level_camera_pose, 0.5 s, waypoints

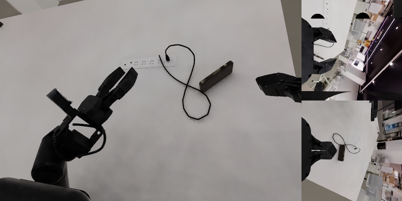R 160 499 262, -51 62 60, 77 0 64, 0. L -202 416 318, 56 11 82, 78 -42 -47, 67. Camera 714, -27 86 44, 95 30 0
R540625315449562560577500564000 L449604330556511582578458453067

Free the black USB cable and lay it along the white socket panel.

L448610339557535574575441470056
